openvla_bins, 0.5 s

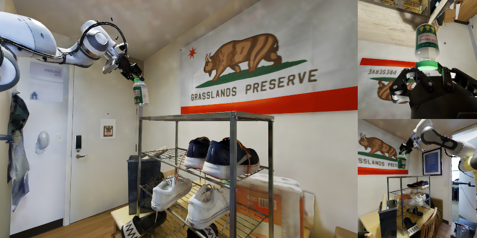R -237 -228 860, 54 61 58, -76 7 64, 62. Camera 594, 2 -100 3

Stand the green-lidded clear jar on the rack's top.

168 137 109 124 128 133 63
